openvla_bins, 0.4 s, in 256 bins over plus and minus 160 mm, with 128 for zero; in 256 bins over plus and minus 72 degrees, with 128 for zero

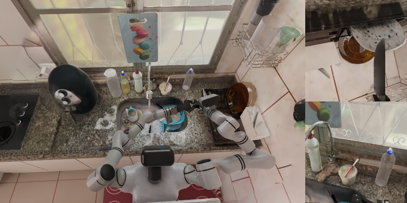R 272 -4 1025, -22 -35 91, 94 -31 11, 8. L 278 16 1074, 95 -27 13, -30 -90 31, 12. Camera 1150, 0 -53 -85

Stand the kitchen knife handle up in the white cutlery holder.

129 129 128 128 127 128 0 106 135 124 127 128 128 158
